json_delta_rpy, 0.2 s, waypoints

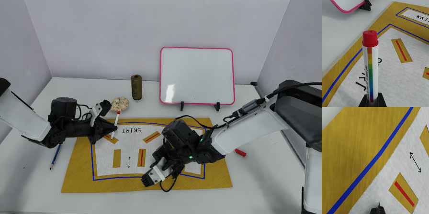R 221 -4 16, 24 60 -76, 56 55 62, 0. L 356 147 66, 42 -81 -41, -89 -46 1, 9. Camera -178 16 620, 76 -6 -65, -5 -100 4

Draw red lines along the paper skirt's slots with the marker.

{"right": {"position": {"x": -3.3, "y": -5.6, "z": -7.5}, "rotation": {"roll": -1.4, "pitch": 1.7, "yaw": 0.0}}, "left": {"position": {"x": -20.5, "y": -12.5, "z": -4.5}, "rotation": {"roll": 0.8, "pitch": 1.9, "yaw": 1.1}, "grip": 0.00}}
